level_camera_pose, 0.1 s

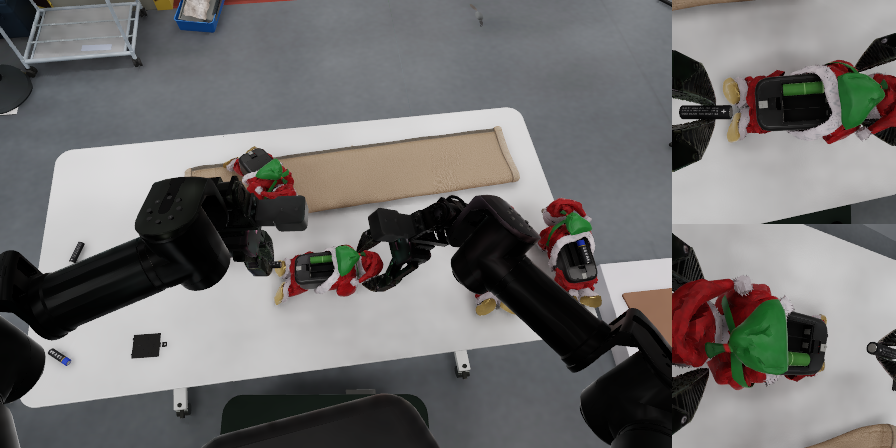R 65 863 286, -58 81 -10, -16 0 99, 64. L -121 796 274, 21 98 -6, -3 -5 -100, 13. Camera 922, 1 91 41, 100 -1 0
R516716321442581490484500599064 L470699318521598494497495400013

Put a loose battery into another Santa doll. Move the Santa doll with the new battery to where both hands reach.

R516716322438578490484500599064 L471700320521598494502494400000
